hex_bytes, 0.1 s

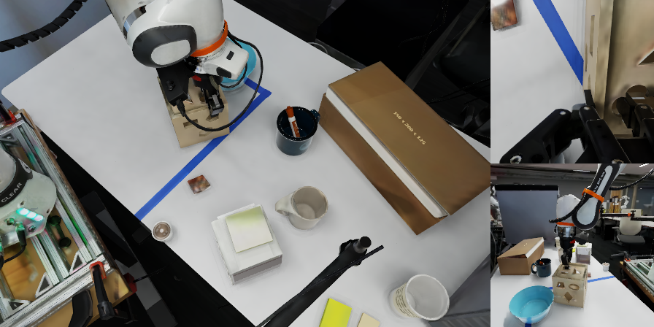R -82 714 522, 0 100 0, -36 0 93, 30. Camera 842, 0 89 46, 100 0 0

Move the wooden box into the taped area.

8BC93D7F47FE80479DFEE
